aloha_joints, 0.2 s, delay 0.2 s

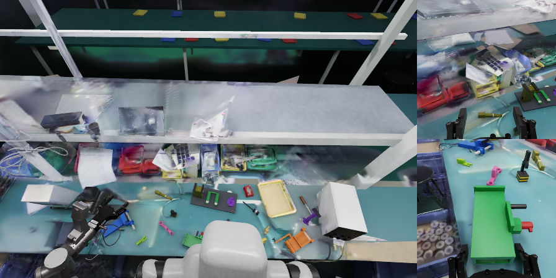R joints -36 24 -31 -117 -17 4 32, 160 71 19, 27 86 -43, 95 -30 0, 70. L joints 64 28 -92 -127 -64 36 -58, 261 436 386, 89 -37 -28, -38 -93 3, 70. Camera -52 57 1192, 63 0 -77, 2 -100 1
[1.113, 0.493, -1.608, -2.216, -1.114, 0.620, -1.010, 1.00, -0.630, 0.424, -0.535, -2.039, -0.300, 0.071, 0.551, 1.00]

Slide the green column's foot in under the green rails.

[1.113, 0.493, -1.608, -2.216, -1.114, 0.620, -1.010, 1.00, -0.624, 0.414, -0.541, -2.033, -0.304, 0.075, 0.546, 0.22]
